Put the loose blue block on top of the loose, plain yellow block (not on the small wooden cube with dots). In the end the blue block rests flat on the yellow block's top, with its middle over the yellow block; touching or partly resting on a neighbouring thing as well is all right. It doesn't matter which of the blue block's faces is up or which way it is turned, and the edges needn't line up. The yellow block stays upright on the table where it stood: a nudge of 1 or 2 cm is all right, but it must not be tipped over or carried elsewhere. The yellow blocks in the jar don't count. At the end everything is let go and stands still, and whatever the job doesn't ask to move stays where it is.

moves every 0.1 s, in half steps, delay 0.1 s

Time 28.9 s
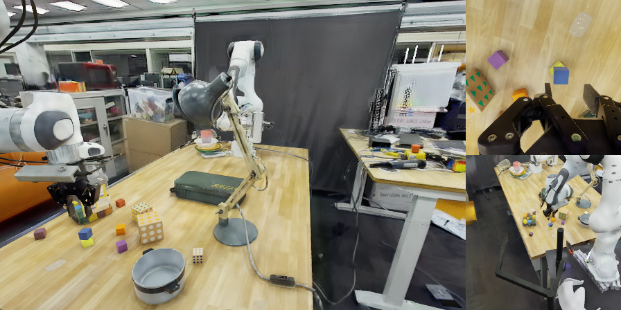C519 R387598395500600500400500502046e391447318

hold
hold
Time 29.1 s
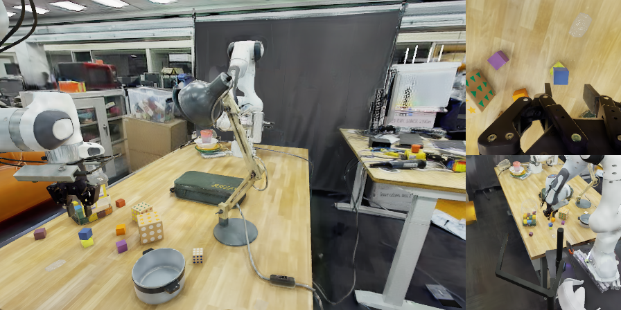C519 R387598395500600500400500501046e391447318

hold
hold
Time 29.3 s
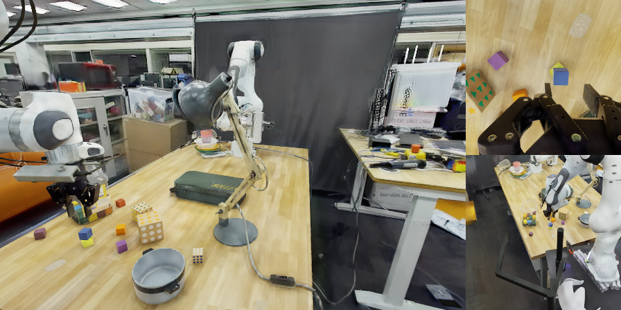C519 R387598395500600500400500501046e391447318

hold
hold
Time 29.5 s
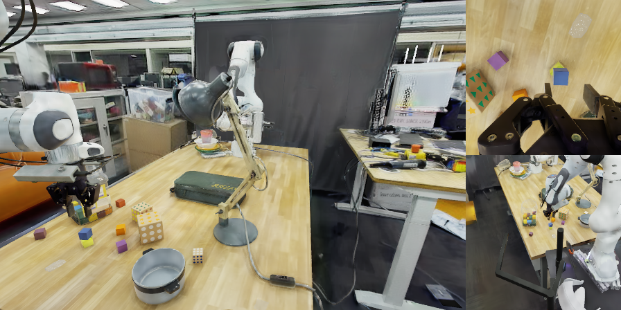C519 R387598395500600500400500501046e391447318

hold
hold
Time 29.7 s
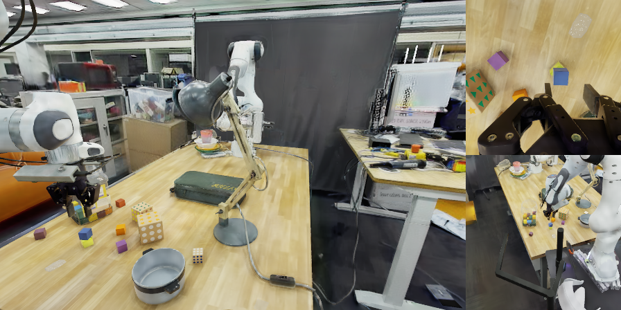C519 R387598395500600500400500501046e391447318

hold
hold
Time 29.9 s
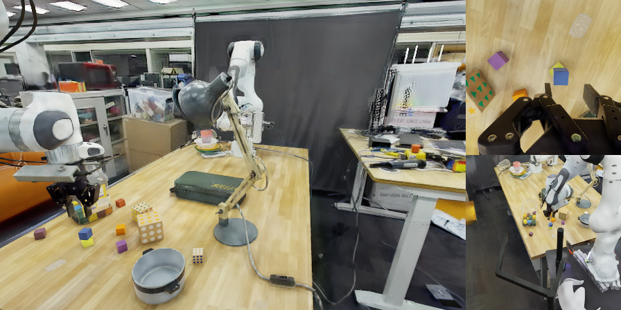C519 R387598395500600500400500501046e391447318

hold
hold
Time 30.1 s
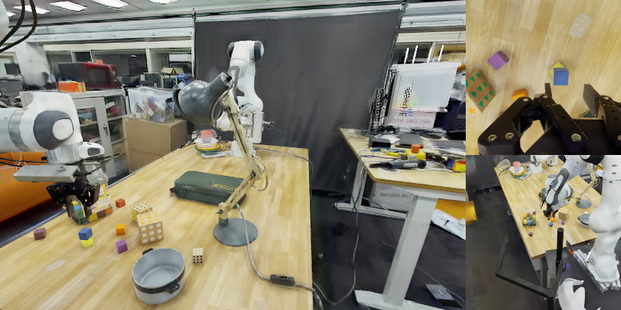C519 R387598395500600500400500501046e391447318

hold
hold
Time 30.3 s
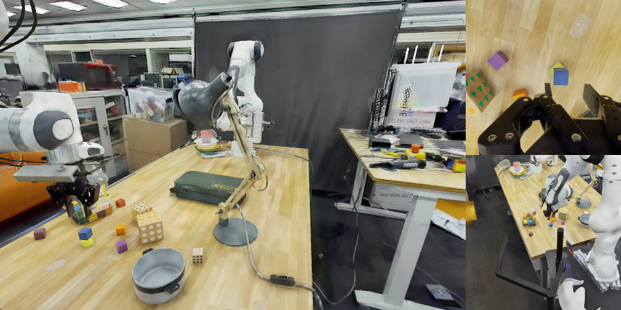C519 R387598395500600500400500501046e391447318

done
